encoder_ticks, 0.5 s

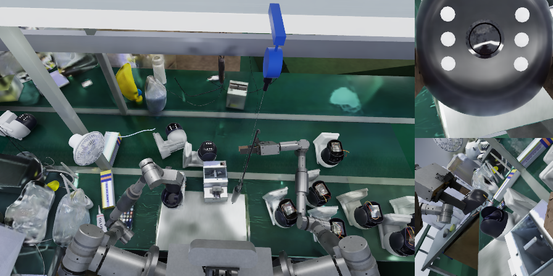R joints 136 -102 -53 -55 77 103 -36, 536 -114 312, -9 99 -9, 63 -2 -77, 78. L joints 52 105 -73 -119 -26 125 -51, 377 214 256, 18 -19 -96, -14 -98 17, 73. Camera -103 36 1376, 55 2 -83, 4 -100 1
3593,891,1443,1418,2919,3225,1644,78,2645,3241,1216,693,1752,3475,1467,73

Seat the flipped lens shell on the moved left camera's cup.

3585,922,1446,1424,2941,3244,1085,78,2718,3245,1238,687,1786,3434,1457,62
